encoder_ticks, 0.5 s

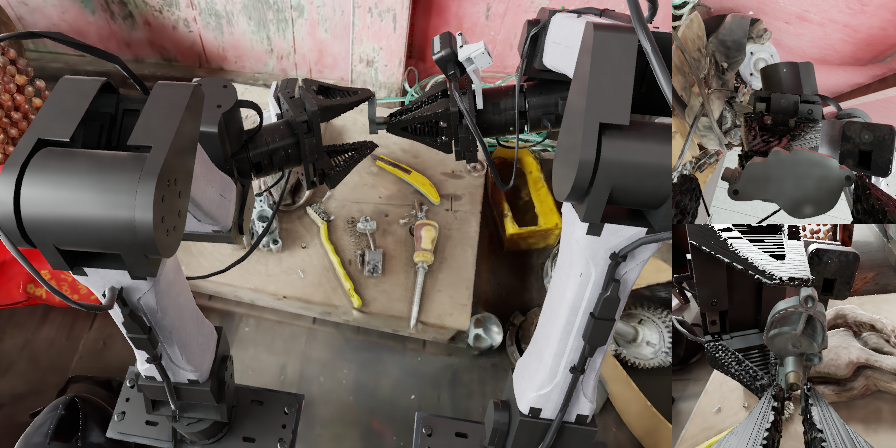R joints 1 121 85 -79 -76 -105, 338 -1 161, -11 97 -23, 98 6 -19, 12. L joints 4 96 22 69 63 -102, 329 39 167, 51 -86 -3, 27 12 96, 71. Camera -117 1 701, 49 8 -87, 15 -99 0
2055,3420,3010,1146,1189,854,12,2097,3143,2293,2838,2765,888,71

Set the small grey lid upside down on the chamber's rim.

2055,3420,3011,1146,1190,854,8,2096,3143,2301,2837,2752,888,54
